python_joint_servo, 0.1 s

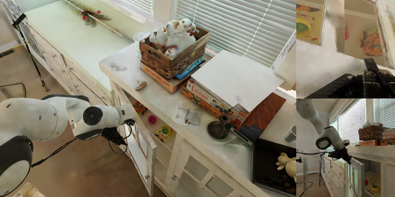R joints -6 13 13 -138 43 189 -40, 621 4 244, 60 2 -80, -3 100 1, 0. Camera 204 -373 1081, 54 34 -77, 53 -85 0
arm.servo_j([-0.097, 0.219, 0.232, -2.401, 0.758, 3.291, -0.701])
arm.gripper.move(0.000)

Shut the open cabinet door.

arm.servo_j([-0.388, 0.344, 0.505, -2.338, 0.694, 3.442, -0.718])
